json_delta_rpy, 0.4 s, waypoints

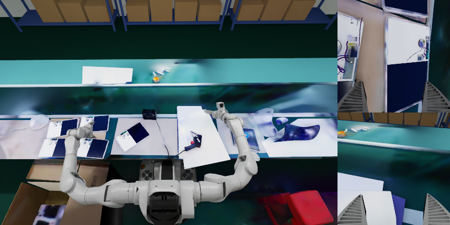R 716 -395 120, 75 15 -65, 20 -98 0, 119. L 577 598 53, 56 4 -83, 83 6 56, 119. Camera -165 -20 1360, 57 0 -82, -2 -100 -1

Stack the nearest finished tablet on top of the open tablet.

{"right": {"position": {"x": 0.0, "y": 0.0, "z": -0.1}, "rotation": {"roll": 0.0, "pitch": 0.0, "yaw": -0.1}, "grip": 1.00}, "left": {"position": {"x": -34.4, "y": 1.3, "z": -6.1}, "rotation": {"roll": -0.2, "pitch": 3.3, "yaw": 0.0}, "grip": 1.00}}
